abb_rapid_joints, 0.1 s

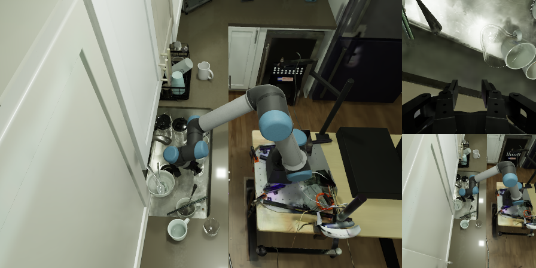R joints -177 -63 102 -104 -105 -21, 482 94 52, -39 -29 -87, 47 -88 8, 32. Camera 425 849 1425, 3 -58 -82, -100 -5 0
MoveAbsJ [-177.0,-63.1,102.2,-104.0,-105.3,-20.6], vmax, fine, tool0;
g_MoveTo 31.9;

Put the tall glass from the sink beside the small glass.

MoveAbsJ [-180.2,-57.9,105.1,-112.5,-107.0,-23.5], vmax, fine, tool0;
g_MoveTo 32.1;
